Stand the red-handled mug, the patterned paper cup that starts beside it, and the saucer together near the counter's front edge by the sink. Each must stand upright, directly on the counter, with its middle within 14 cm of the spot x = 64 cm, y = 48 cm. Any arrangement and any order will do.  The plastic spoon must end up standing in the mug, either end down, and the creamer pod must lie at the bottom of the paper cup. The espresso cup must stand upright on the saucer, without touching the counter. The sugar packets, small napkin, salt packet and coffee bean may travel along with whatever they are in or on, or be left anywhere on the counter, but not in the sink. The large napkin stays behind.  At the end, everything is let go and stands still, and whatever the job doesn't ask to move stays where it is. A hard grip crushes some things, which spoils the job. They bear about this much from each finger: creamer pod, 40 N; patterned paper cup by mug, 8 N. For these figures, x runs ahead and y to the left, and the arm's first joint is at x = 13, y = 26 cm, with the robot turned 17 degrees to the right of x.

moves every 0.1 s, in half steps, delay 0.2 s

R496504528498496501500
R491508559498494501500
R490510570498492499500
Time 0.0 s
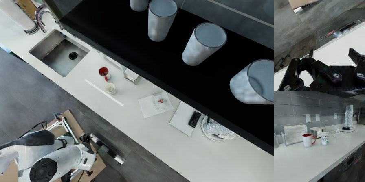C573 R436680219507600503459500591088e315606190

R488512587498492499490
R488514593498494499490
R488514600500494500491
R491510576
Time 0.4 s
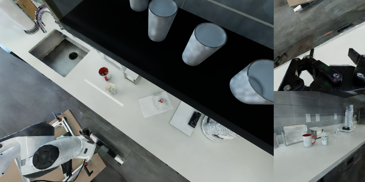C573 R434681228506600501454502589082e316606190

R492510578500496500500
R493510581499494498500
R491510595499494498500
R494508577
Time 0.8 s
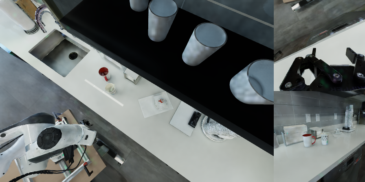C573 R432683240506600500450503587078e319605191

R492508579500496500492
R496506585500494500492
R494506598498494501494
R497502580
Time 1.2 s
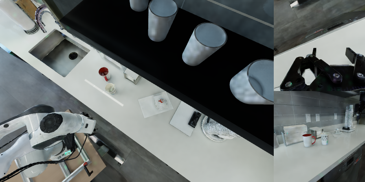C573 R430685251507600499446505584073e322604193

R498504584498496501500
R497504589500494500500
R494506600500494500500
R497504580
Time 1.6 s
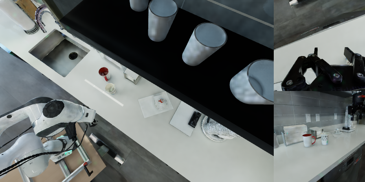C573 R428687262507600497443507582070e326602196

R496504585501496502493
R495506589499496502493
R495506602498494501494
R496504585
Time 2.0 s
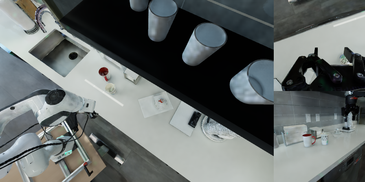C573 R426688273508600496439508579066e330601200

R495506587500496500500
R496506591501494502500
R494506600498494501500
R497504582
